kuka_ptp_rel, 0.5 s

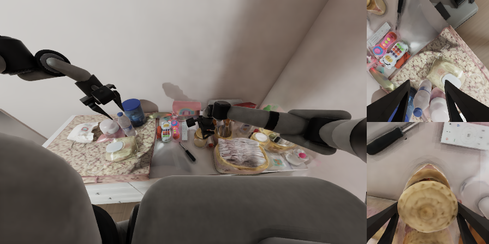R joints -46 37 -64 -112 -22 51 -73, 461 -56 108, -2 9 -100, 99 16 0, 77. L joints -81 89 -73 -99 15 -41 -79, 372 314 334, -5 -30 -95, -78 61 -14, 47. Torso joints 704. Base. Camera 65 60 604, 70 0 -72, 0 -100 1

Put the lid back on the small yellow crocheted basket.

R: PTP_REL {A1 0.21, A2 -0.41, A3 -0.24, A4 0.05, A5 -0.55, A6 -0.04, A7 0.15}
R: GRIP(89.5)
L: GRIP(48.3)
